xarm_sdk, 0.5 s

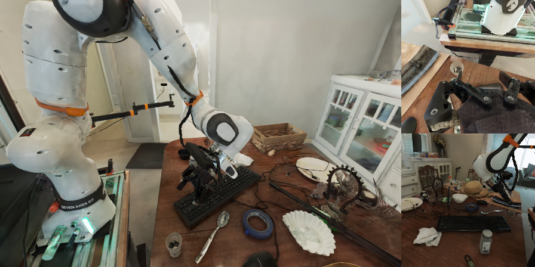R 305 -92 151, -72 -9 -69, -13 99 0, 88. Camera 238 -499 609, 28 85 -45, 95 -32 -1
arm.set_servo_cartesian([304.5, -91.7, 150.6, 179.7, -46.7, -172.5])
arm.set_gripper_position(849)

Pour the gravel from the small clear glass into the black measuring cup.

arm.set_servo_cartesian([303.8, -151.7, 100.4, 179.8, -57.2, -170.5])
